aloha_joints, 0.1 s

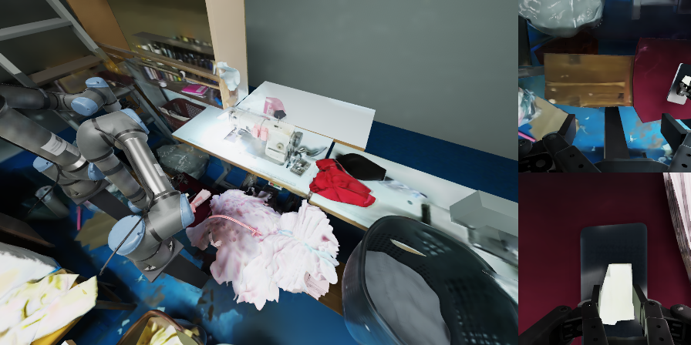R joints -19 -156 -125 13 78 79, 317 48 -247, 20 -4 -98, -17 -98 0, 36. L joints -59 -78 -139 -54 90 25, 345 347 141, 0 0 -100, 9 -100 0, 87. Camera 66 -757 855, 52 34 -79, 56 -83 1
[-1.025, -1.357, -2.418, -0.935, 1.574, 0.441, 1.00, -0.338, -2.725, -2.174, 0.225, 1.367, 1.386, 0.41]

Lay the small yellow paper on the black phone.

[-1.025, -1.357, -2.418, -0.935, 1.574, 0.441, 1.00, -0.338, -2.732, -2.170, 0.229, 1.367, 1.385, 0.00]
